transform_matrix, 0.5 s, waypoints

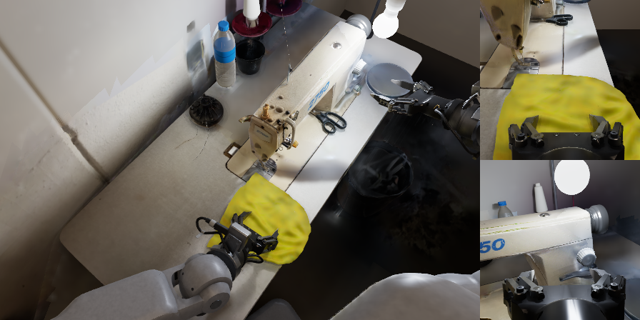R 424 -642 173, 94 9 -34, 7 -99 -8, 87. L 347 -207 12, 28 -70 -65, -93 -36 -1, 80. Camera 131 13 852, 41 -28 -87, -56 -83 0
right matrix: 0.346 0.071 0.935 0.424 -0.050 -0.994 0.094 -0.642 0.937 -0.080 -0.341 0.173; gripper: 0.087
left matrix: 0.232 -0.932 0.278 0.347 -0.610 -0.362 -0.704 -0.207 0.757 -0.006 -0.653 0.012; gripper: 0.080

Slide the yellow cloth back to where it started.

right matrix: 0.348 0.071 0.935 0.424 -0.051 -0.994 0.094 -0.643 0.936 -0.080 -0.343 0.173
left matrix: 0.239 -0.933 0.270 0.336 -0.622 -0.361 -0.695 -0.242 0.745 -0.002 -0.667 0.005
